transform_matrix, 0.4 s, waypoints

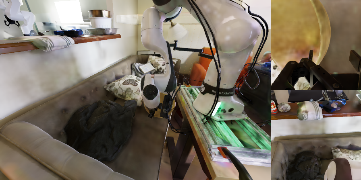R 257 -143 153, -13 -58 -81, 22 78 -59, 70. Camera 319 483 681, 10 -86 -50, -99 -12 0
matrix: -0.967 0.220 -0.130 0.257 0.255 0.776 -0.576 -0.143 -0.026 -0.590 -0.807 0.153; gripper: 0.070

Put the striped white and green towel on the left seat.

matrix: -0.981 0.171 -0.091 0.339 0.191 0.772 -0.607 -0.132 -0.033 -0.612 -0.790 0.312
